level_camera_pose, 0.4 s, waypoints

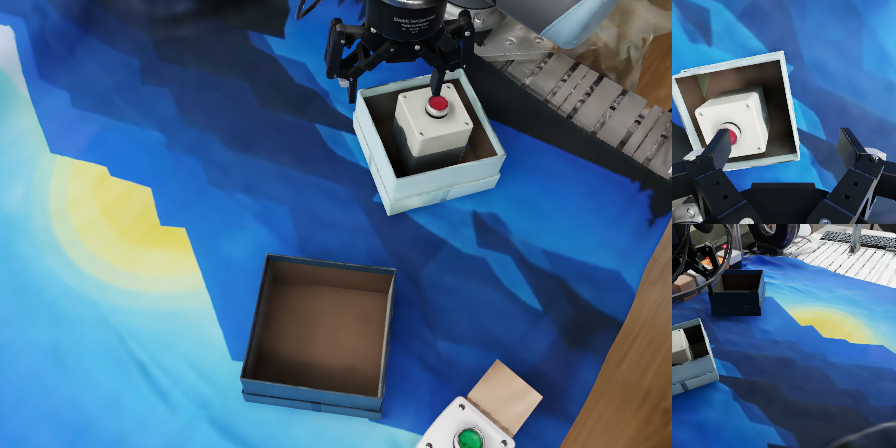R 82 586 497, 0 100 0, -99 0 -12, 89. Camera 755, 3 87 49, 100 -3 0
R521646374500600500401500488089

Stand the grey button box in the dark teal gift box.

R536657385500600500405500468089
